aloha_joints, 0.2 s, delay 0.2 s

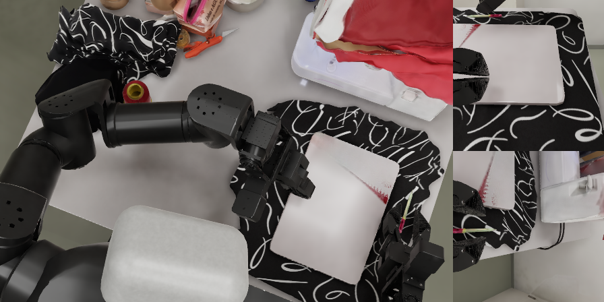R joints -9 -87 64 -121 -72 -19 -29, 401 -342 47, 81 11 -58, 11 -99 -2, 32. L joints -44 19 -64 -95 -37 -24 -71, 333 -135 62, -8 -49 -87, -7 87 -48, 0. Camera 138 -53 1303, 16 8 -98, 46 -89 0
[-0.775, 0.336, -1.115, -1.654, -0.647, -0.425, -1.247, 0.00, -0.160, -1.523, 1.123, -2.115, -1.260, -0.340, -0.514, 0.35]

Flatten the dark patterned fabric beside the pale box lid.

[-0.777, 0.336, -1.119, -1.655, -0.644, -0.423, -1.246, 0.00, -0.162, -1.507, 1.123, -2.096, -1.240, -0.334, -0.528, 0.34]
